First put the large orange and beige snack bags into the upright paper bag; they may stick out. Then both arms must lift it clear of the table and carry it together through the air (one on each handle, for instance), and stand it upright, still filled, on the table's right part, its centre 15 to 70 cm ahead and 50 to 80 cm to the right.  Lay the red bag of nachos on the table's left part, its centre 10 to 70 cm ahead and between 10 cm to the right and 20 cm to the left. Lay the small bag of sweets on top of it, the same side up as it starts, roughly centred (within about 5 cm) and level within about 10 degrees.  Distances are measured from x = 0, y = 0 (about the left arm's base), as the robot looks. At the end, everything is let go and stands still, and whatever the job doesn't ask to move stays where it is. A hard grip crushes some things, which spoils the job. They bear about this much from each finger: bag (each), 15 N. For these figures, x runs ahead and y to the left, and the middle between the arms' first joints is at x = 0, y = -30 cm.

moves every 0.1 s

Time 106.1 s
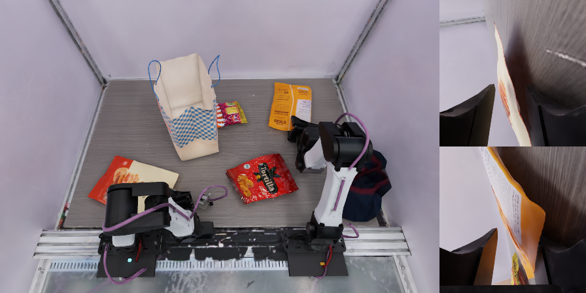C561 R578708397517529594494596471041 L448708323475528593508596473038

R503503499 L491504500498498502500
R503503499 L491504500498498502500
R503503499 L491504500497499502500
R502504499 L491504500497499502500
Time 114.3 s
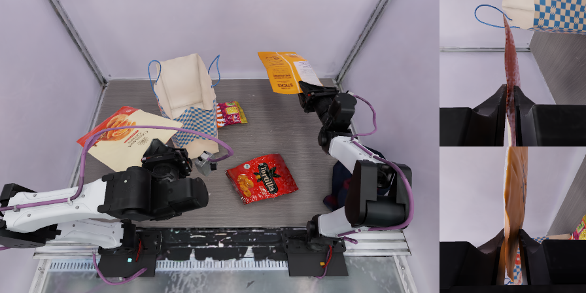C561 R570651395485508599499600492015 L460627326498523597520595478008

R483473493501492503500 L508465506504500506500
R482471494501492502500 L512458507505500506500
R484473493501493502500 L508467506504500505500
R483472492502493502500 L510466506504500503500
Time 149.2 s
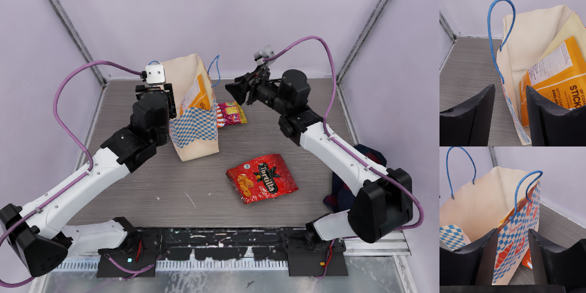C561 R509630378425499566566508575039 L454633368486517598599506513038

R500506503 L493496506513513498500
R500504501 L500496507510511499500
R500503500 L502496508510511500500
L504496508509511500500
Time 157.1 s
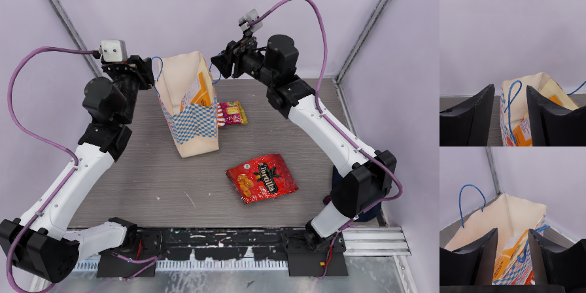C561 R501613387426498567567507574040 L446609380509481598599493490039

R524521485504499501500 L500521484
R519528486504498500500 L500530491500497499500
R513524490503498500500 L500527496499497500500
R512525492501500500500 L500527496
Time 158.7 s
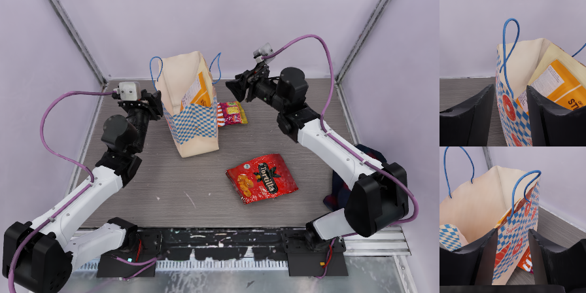C561 R510630382427499568568507573040 L448633374511484598599494488039

R500504500 L498503499
hold
R499502500
L498500499
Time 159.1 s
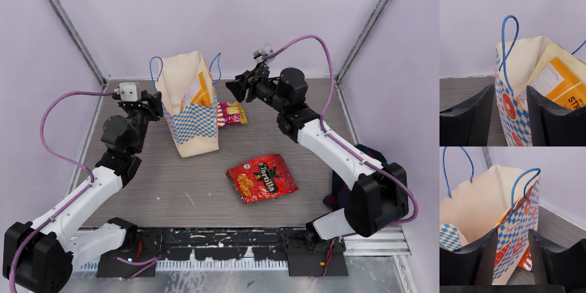C561 R510631382427499568568508573040 L448634374513484598599494486039

L498500499
L498500499
hold
hold
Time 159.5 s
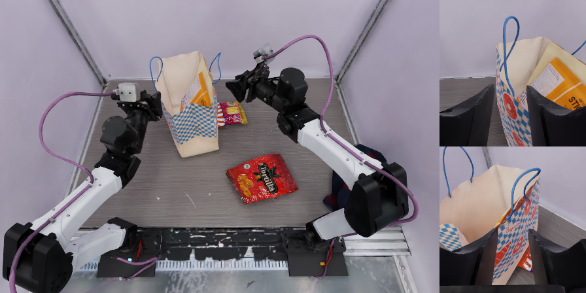C561 R510631382427499568568508573040 L448633374513484598599494486039

hold
hold
R488501509500501500500 L499498514500501500500
R476500517500502500500 L497495529500502500500
R470500524 L499493538
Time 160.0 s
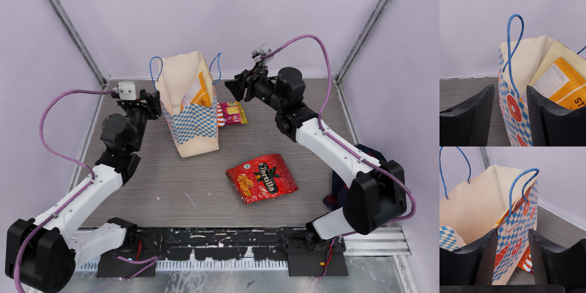C561 R508632384428500570569508572040 L446635378512486598599496487039

R467498528 L505486540501503499500
R475496524501501500495 L510479529503503498495
R482493521501502501495 L509475523505503497495
R488493513501501500492 L506479515505501497492
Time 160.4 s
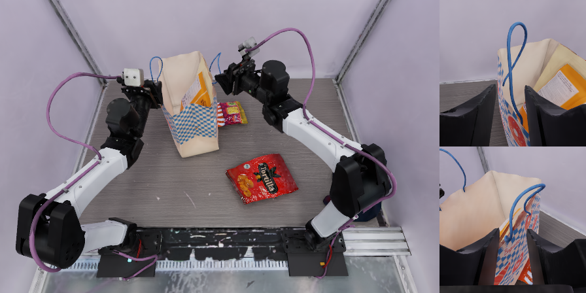C561 R501632391429500570570508571035 L448635387514487598599497485034

R490494508501500500492 L504483511504501497492
R492497505500500500492 L503487507503501497492
R493499504500500500492 L502486506502501497492
R492500504500500500492 L502486505503500497492
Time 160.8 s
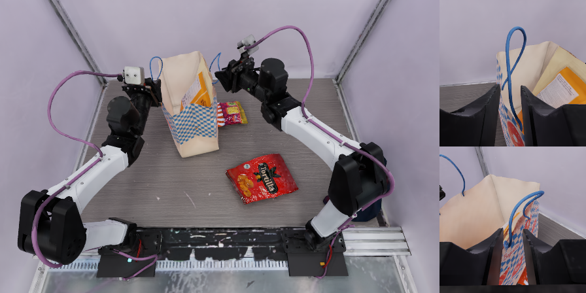C561 R500631392430499571571508570024 L448634388515486598599497485023

R492500504500499500492 L502486506502500497492
R492500504500499500492 L502488505502500497492
R494500503500499500492 L502488506502500497492
R496499502500499500492 L502491505501500497492
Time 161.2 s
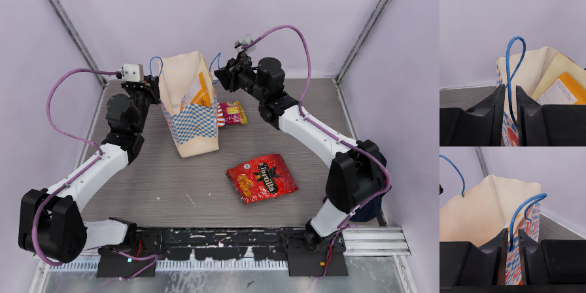C561 R499631393429500571570508570013 L448632389515484598599496484012

R498498500500500500494 L501495503501500498494
R499498500500500500495 L501498502500500498495
R499499500500500500495 L501498502500500498495
R499500500500499500495 L501498502500500499495
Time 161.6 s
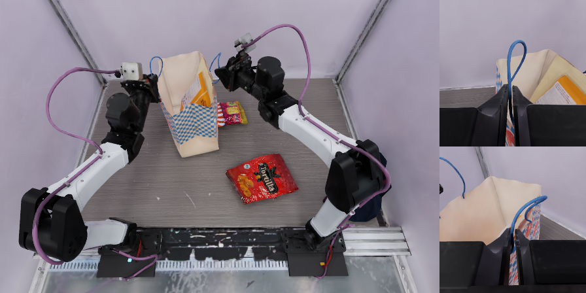C561 R499631393430500571571509570007 L448631390514484598599494485005

R499500500500499499495 L501498502500500500495
R499499500501499499495 L501498501
R499498499502499498506 L501497500
R499494499 L502493500
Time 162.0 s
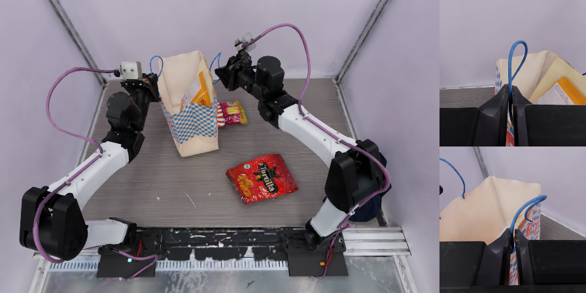C561 R499631394430500572571511569006 L448631390513484598599492485004

R499490499 L502489499500501503506
R499485498 L501484499
R499480498503498499500 L501480499
R499478497503498499500 L501478498502501502500
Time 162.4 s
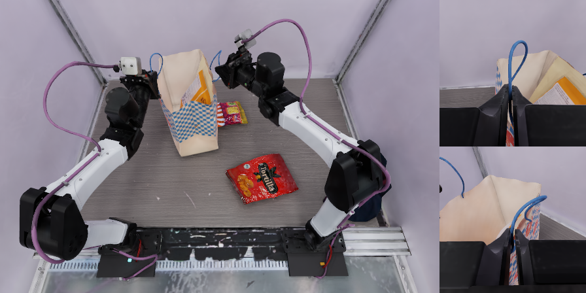C561 R499628394431502572572511569006 L448628391514485598599492485004

R498478497503498499500 L501477497502501502500
R498483496503498499500 L501483496502501502500
R498488496503498500500 L501487496502501502500
R498492496504497500500 L501491495502501502500
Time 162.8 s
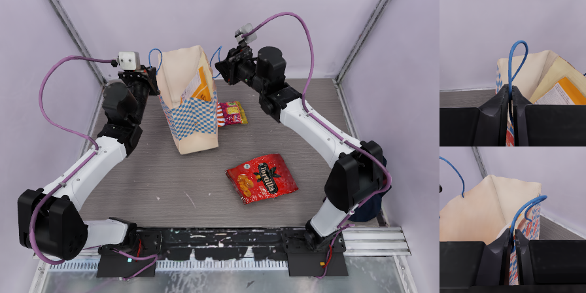C561 R499626394431502572572511568006 L448626391514485598599492485004

R498492496504497500500 L501491495502501502500
R497491496504497500500 L501491495502501502500
R497491496504497500500 L500491495502501502500
R498491497504497500500 L500491495503501502500
R498491497504498500500 L500491495503501502500
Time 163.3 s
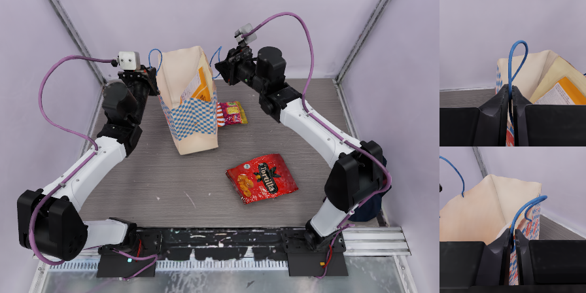C561 R499626394431503572572511568006 L448626391514486598599493485004

R498492497504498500500 L501492496503501502500
R499492498504499500500 L501493497
R499493498503499500500 L502495498
R500494499 L502497500
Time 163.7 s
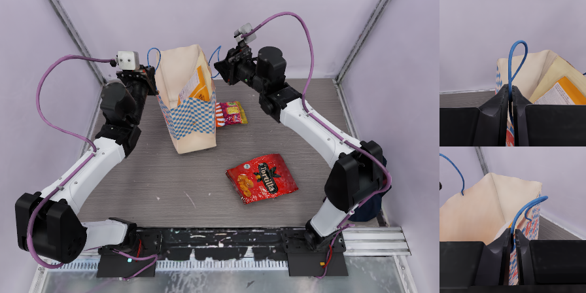C561 R498625394429501571571510570007 L448624390513484598599495486004

R501495499 L503499500
R501495499 L502499500
R500495499 L502499500
R501496499
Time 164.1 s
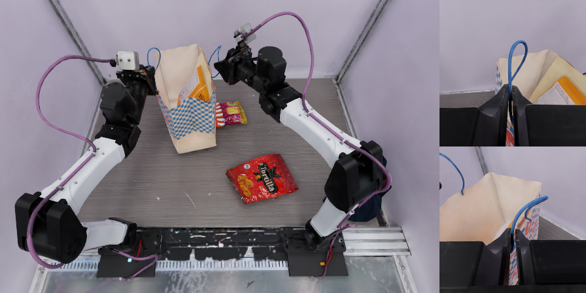C561 R498625394429501571571509570007 L448624390514484598599495485004

R501496499
R500497499
R500498499
R501498499
R500498499
hold
R501498499
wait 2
R501493499 L500495501
R501486499 L500489501
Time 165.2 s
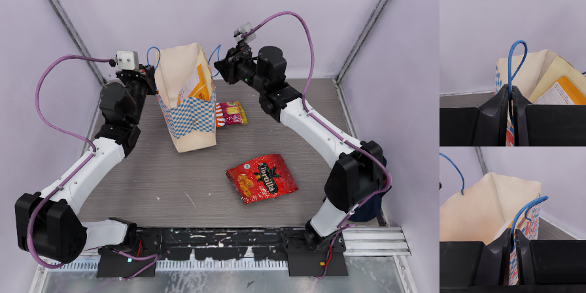C561 R498624394429500571571508570007 L448623390514483598599495485004

R503477499 L502479501
R505471499 L504472501
R512475500 L511476502497499500500
R520483502497500500500 L519484504495499500500
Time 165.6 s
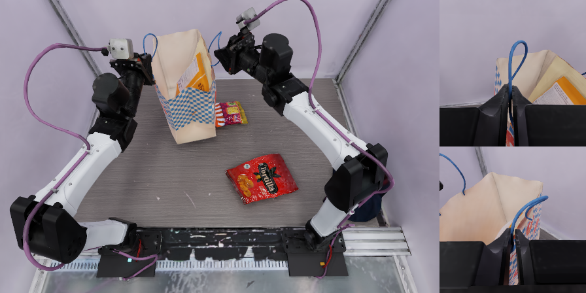C561 R499612393429496570570506571007 L449611390515478596599495484004

R533496505495500498500 L532498507493499500500
R542504507493501498500 L542508511492499500500
R533509506493501498500 L532513510492498500500
R533511505494500498500 L532515510492497500500
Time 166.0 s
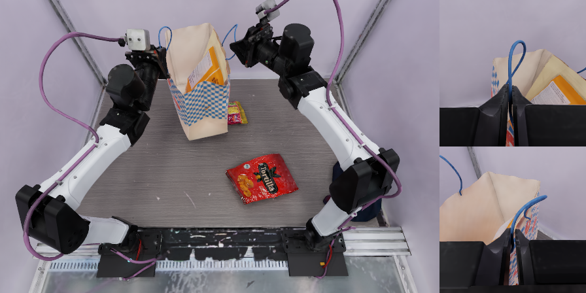C561 R511610396430498572571506570007 L461608391517479596598494481004

R533510504495500498500 L532514510493496500500
R536509504495499498500 L535513511494496500500
R541509504495500498500 L541514512494497500500
R542509504495500498500 L541515512494497500500
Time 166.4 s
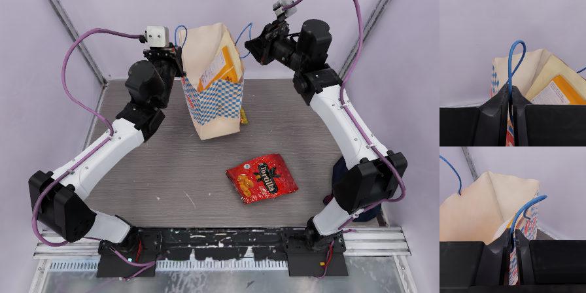C561 R522610398431500572572507569007 L472609393517480597598493481004

R542508504496500499500 L541513512494497500500
R544508503496500499500 L542513512495497500500
R544508503497500499500 L543512511495497500500
R542508502497500499500 L541513510495497501500
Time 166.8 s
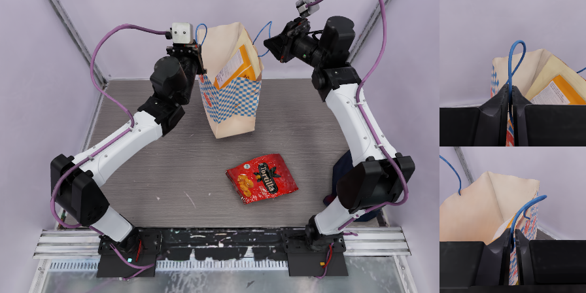C561 R537610400432502573573507568007 L486610396519481596597491479004

R543509502497500499500 L542513510495497501500
R543509501497500499500 L542514509495497501500
R542510501497499500500 L541515508495497501500
R542512501496499500500 L542516508495497502500
